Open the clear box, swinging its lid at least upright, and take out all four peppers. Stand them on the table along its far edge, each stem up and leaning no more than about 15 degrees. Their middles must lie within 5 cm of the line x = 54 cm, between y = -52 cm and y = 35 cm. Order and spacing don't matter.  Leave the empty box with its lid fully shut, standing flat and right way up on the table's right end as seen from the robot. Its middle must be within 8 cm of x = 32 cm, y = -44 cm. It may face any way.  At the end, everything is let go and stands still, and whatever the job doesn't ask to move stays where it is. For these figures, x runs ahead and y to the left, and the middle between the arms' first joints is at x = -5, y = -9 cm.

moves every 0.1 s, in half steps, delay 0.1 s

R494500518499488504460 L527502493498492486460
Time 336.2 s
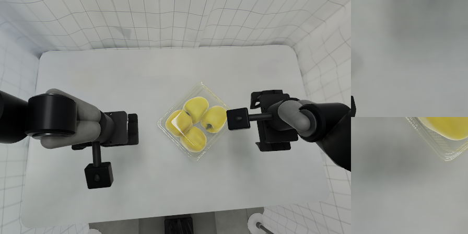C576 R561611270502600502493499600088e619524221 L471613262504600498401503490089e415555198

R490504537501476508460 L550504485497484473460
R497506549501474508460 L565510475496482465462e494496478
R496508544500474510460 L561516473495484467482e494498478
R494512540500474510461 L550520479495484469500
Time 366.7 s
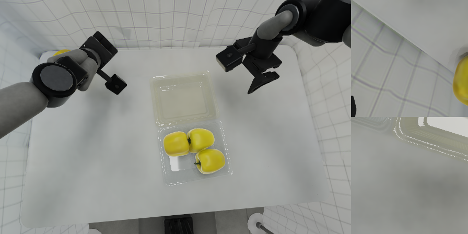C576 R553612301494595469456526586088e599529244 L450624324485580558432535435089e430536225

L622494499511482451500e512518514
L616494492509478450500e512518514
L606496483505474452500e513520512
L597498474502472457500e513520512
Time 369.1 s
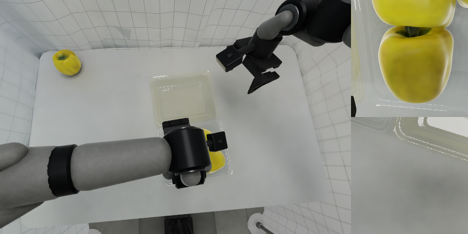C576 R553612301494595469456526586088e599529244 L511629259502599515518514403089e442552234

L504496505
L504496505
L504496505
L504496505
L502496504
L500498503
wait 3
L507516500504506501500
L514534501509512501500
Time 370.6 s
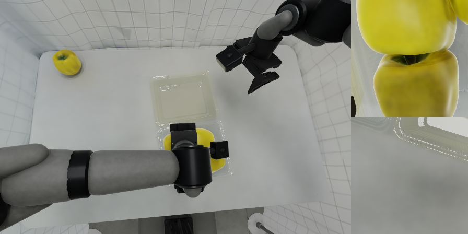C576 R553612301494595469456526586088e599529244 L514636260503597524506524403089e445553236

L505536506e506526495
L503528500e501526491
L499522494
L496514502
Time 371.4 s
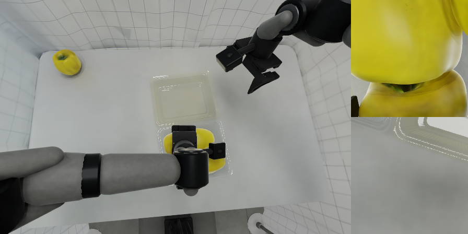C576 R553612301494595469456526586088e599529244 L515644261504597525503525403082e447557235

L499502502498500499492
L497502500500498500492
L496502502500498500492
L499500502500500500492
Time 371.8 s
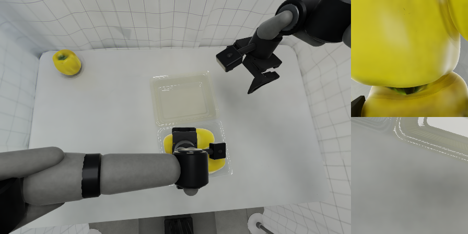C576 R553612301494595469456526586088e599529244 L516644261504597525503525403072e447557235

L497500500499500502492
L497500500500500500495
L497500500500500500495
L500488500500500500506
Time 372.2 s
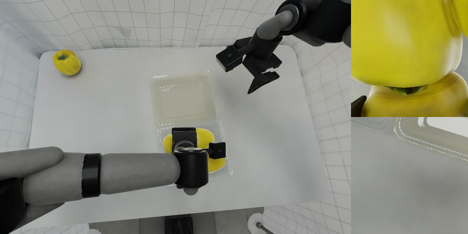C576 R553612301494595469456526586088e599529244 L516644261504597525503525403070e447557235

L501476498
L500452500503500492500
L499434502504500484500
L495432504506500475500e440462464
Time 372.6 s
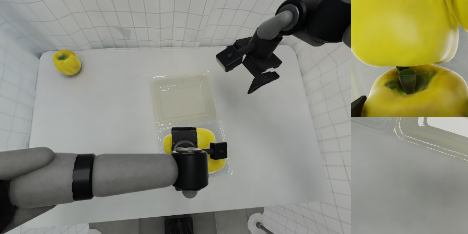C576 R553612301494595469456526586088e599529244 L516638260508596525504525403070e444554234

L494436505507498470500e433460452
L491442499507498470500
L491444496505500469500
L493464500504500484500
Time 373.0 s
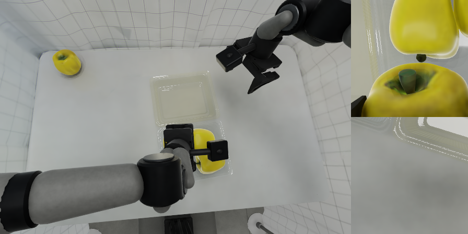C576 R553612301494595469456526586088e599529244 L516625261528591530511528405070e433546227

L490490500
L501498496
L504500495
L502500497
L504500495
L504498495
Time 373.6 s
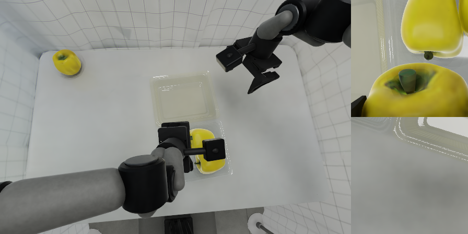C576 R553612301494595469456526586088e599529244 L514622262532589532512529405070e429542223

L504498495
hold
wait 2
L503502507501500498500e498502499
L505504523503496492500e500506500
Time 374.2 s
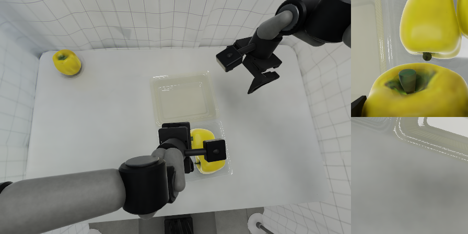C576 R553612301494595469456526586088e599529244 L515622261532589531512529405070e429542223

L509508546505492486500e502514501
L510510576508488481500e503522502
L510514593509484477500e505530504
L506516605510482473500e506538505
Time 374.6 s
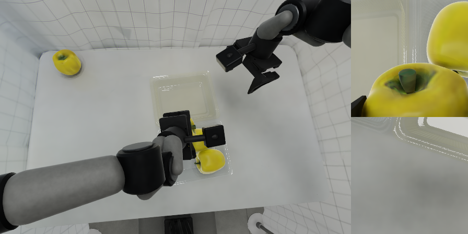C576 R553612301494595469456526586088e599529244 L517623272539584537521531407070e430546223

L496514618512478469500e508542503
L482512628515474466500e509546501
L467512631517472466500e511550498
L445512631517470466500e511552495
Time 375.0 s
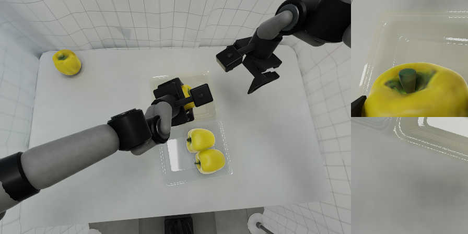C576 R553612301494595469456526586088e599529244 L515624298550569553543534416070e431554224

L425512626520466465500e510552493
L403514615522464466500e513552489
L384520596522464469500e512552487
L368524578520464472500e512550484
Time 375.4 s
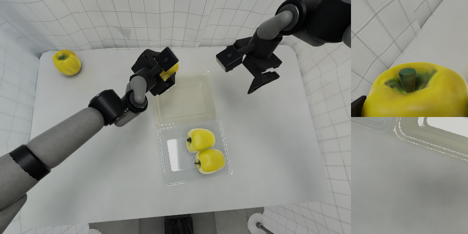C576 R553612301494595469456526586088e599529244 L499625324549546574569533435070e434564223

L357528555520464475500e513548482
L356532532520464480500e512546479
L363536510517466483500e512542479
L374536493515470486500e513536482
